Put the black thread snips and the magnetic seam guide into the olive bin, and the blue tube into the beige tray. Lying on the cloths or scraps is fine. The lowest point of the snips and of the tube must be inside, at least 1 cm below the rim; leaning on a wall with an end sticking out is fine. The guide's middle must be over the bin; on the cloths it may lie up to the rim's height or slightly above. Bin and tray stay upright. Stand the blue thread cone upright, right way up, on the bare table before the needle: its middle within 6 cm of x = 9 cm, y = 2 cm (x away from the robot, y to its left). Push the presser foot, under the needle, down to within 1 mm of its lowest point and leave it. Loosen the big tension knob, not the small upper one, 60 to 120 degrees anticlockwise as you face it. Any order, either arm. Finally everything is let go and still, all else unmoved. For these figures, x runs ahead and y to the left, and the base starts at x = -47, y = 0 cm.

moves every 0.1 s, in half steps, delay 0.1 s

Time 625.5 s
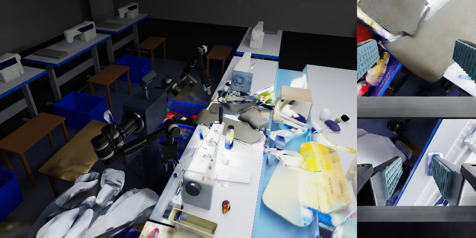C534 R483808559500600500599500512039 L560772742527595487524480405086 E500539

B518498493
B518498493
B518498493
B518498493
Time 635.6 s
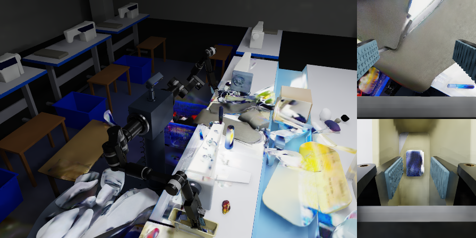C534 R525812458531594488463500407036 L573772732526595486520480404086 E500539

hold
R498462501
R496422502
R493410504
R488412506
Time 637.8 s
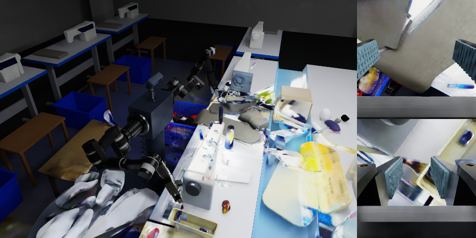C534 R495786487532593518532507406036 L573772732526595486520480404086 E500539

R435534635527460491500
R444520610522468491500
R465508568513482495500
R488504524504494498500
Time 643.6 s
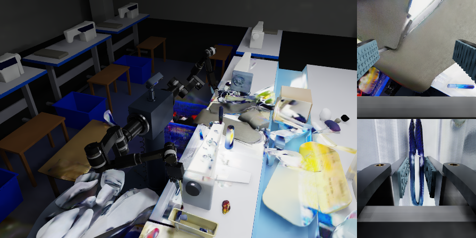C534 R497818533515598509593489465020 L573772732526595486520480404086 E500539

R500488500500500500505
R494474501
R486462503
R483456484502510499500
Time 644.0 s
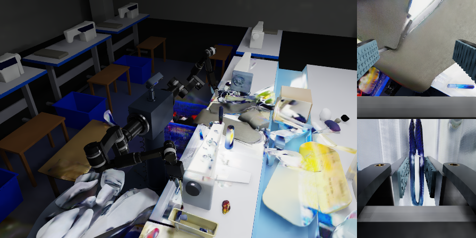C534 R495813533515598509593489465020 L573772732526595486520480404086 E500539

R479452464504520498500
R474450446503526496500
R474450432503530496500
R474450428504534495500
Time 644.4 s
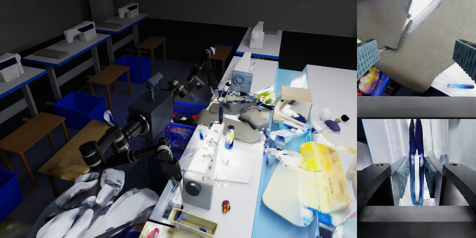C534 R490802522519598508585488448020 L573772732526595486521480404086 E500539

R472448429504534495500
R472448429504532495500
R472450429504532495500
R472450429505534497500
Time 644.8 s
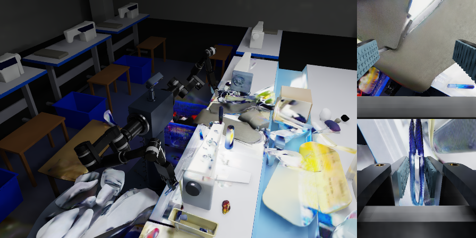C534 R484791507524597506569488428020 L573772732526595486521480404086 E500539

R475450430505534497500
R475448430504532495500
R473448431504532495500
R473450431503532496500
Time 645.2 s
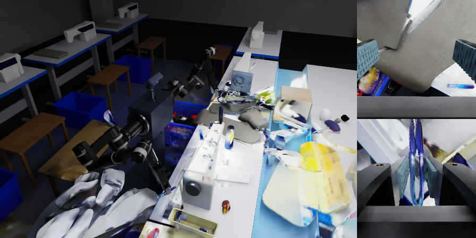C534 R478781491527596504547490412020 L573772732526595486521480404086 E500539

R472450429503532496500
R484470461504518498500
R498492492
hold
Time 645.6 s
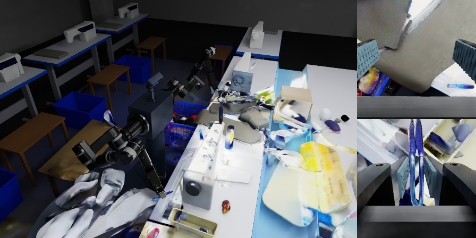C534 R475774482529596501534491406020 L573772731526595486520480404086 E500539

hold
R511500494500504500500
R539500475502518499500
R574502455505534497500
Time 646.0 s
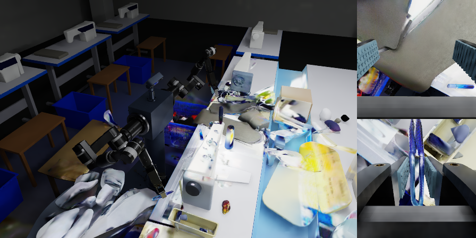C534 R478774479529596500527492404020 L573772731526595486520480404086 E500539

R603506442507544496500
R622516436507550496500
R630528439505552497500
R625536446504550495500
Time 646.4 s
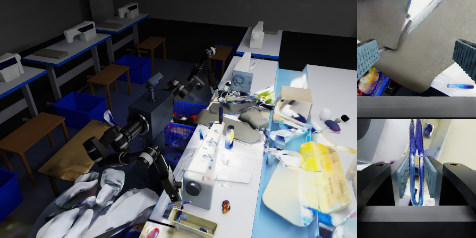C534 R503777465531595493488497401020 L573772731526595486520480404086 E500539

R611540458504542495500
R585536472504532495500
R552524487502520499500
R518510495500506500500
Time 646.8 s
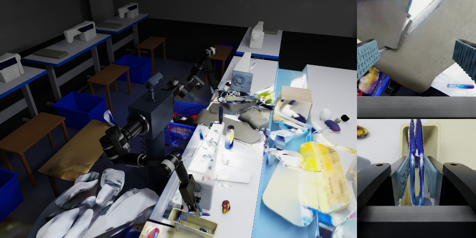C534 R522784459532594488464500407020 L573772732526595486521480404086 E500539

R503502501
hold
hold
hold
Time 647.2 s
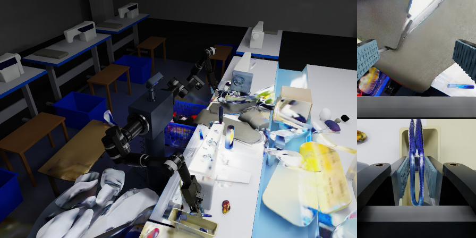C534 R522784459532594488463500407020 L573772732526595486521480404086 E500539

hold
R503534496
R503606494
R496656500
R488628506
R488556504
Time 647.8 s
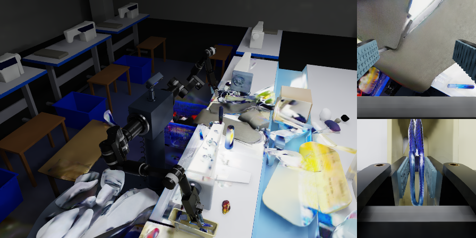C534 R522809459531594488464500407020 L573772732526595486521480404086 E500539

R496512500
hold
hold
hold
R500500500500502500514
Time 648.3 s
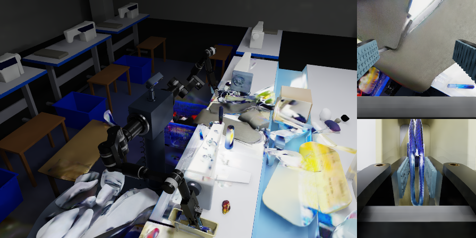C534 R521810459531594488464500407020 L573772732526595486521480404086 E500539

R500500500500500500511
R500500500500500500508
hold
hold
